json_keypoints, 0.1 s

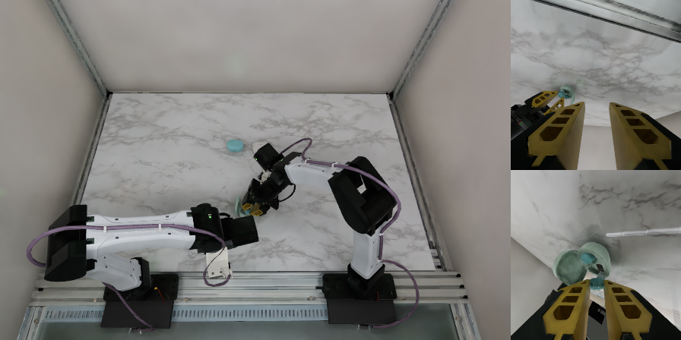R 225 8 39, -25 56 -79, -34 -81 -47, 19. L 113 96 112, 33 6 -94, -21 98 -1, 31. Camera -164 1 956, 50 -1 -86, -1 -100 1
{"right": {"points": [255.0, -59.6, 134.0, 231.9, 23.8, 48.7, 218.7, -8.0, 30.1]}, "left": {"points": [73.2, 88.3, 225.0, 107.9, 120.6, 111.9, 118.4, 70.5, 112.4]}}

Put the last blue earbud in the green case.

{"right": {"points": [254.6, -55.6, 130.5, 234.9, 33.3, 48.2, 218.5, -8.7, 22.9]}, "left": {"points": [73.2, 88.0, 224.9, 107.8, 120.4, 111.7, 118.4, 70.3, 112.2]}}
